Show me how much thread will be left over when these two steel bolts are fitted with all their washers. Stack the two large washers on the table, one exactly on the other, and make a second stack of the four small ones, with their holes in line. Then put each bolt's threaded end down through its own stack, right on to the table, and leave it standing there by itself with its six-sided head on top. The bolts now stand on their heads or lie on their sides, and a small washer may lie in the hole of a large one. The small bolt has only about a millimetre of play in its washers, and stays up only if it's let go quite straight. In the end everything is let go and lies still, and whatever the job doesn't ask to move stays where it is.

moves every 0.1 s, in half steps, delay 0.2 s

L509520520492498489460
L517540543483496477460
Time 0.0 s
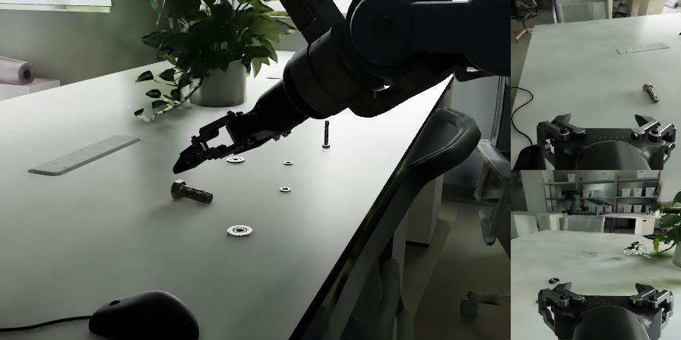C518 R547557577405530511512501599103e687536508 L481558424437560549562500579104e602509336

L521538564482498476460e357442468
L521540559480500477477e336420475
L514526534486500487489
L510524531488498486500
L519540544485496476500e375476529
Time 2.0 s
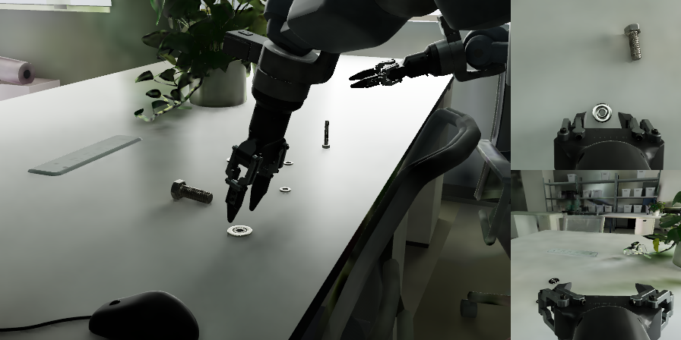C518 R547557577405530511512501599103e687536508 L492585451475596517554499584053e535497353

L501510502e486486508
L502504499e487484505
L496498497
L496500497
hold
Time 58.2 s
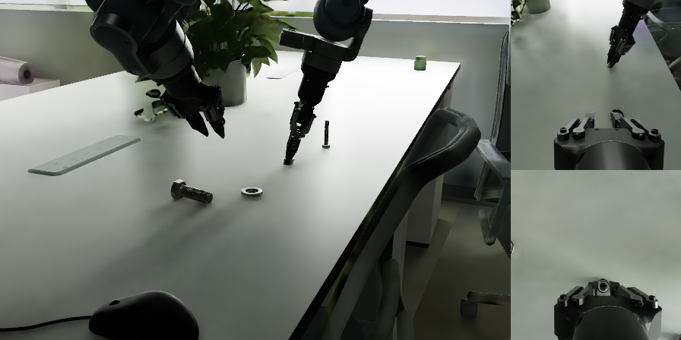C518 R514591538472596500505501600021e583454579 L482564485528572564592499461027e512462378

R502502504
R502502504
R503502505
R503502505
R502492504500494500500
R502482504502486499500
R499482503501474497500
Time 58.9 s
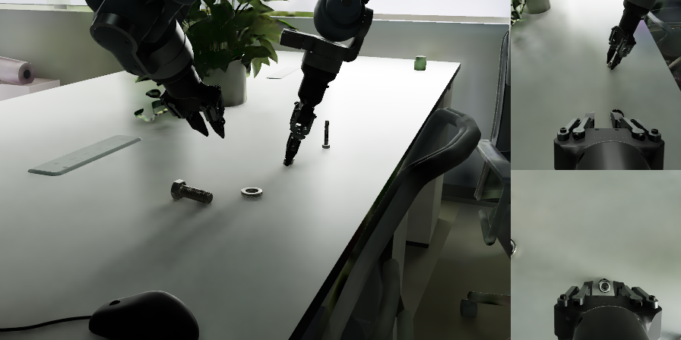C518 R514591537472596500504502600033e583454579 L482564485528572564592499461027e512462378

R493484499500466500500
R495490507502464499500
R497490506501464497500
R492490507502464499500
R491490505502464499500
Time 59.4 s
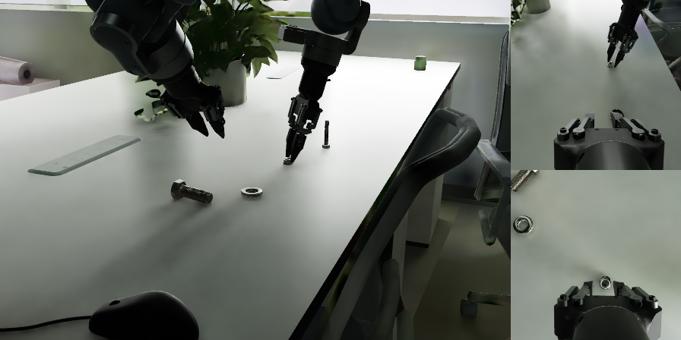C518 R515589537475597492477502597033e584450579 L482564485528572564592499461027e512462378

R493492504502464499500
R492490507502464499500
R494492506502464499500e480472477
R491490505503462501500e478472473
R494490506503462501500
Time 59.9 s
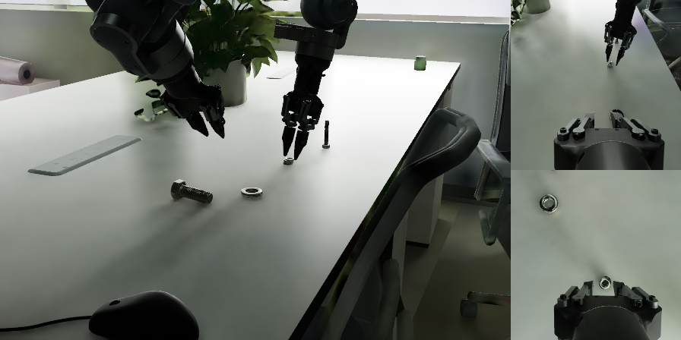C518 R515588536481597485445502584033e582446576 L482564485528572564592499461027e512462378

R492490507502464499500
R494492506504464498500
R491490505504462500500
R493490504503462501500
R494490506503464501500e491496491
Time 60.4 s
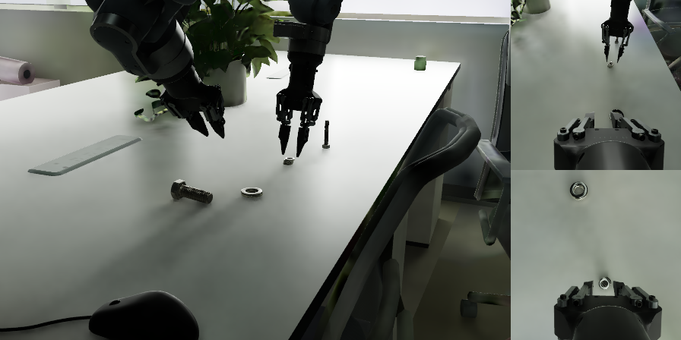C518 R516587536489598482420502560033e577441571 L482564485528572564592499461027e512462378

R494492506503464501500e492500493
R494494501503462501500
R496498500503462501500
R497500504503462501500
R496504505503466501500
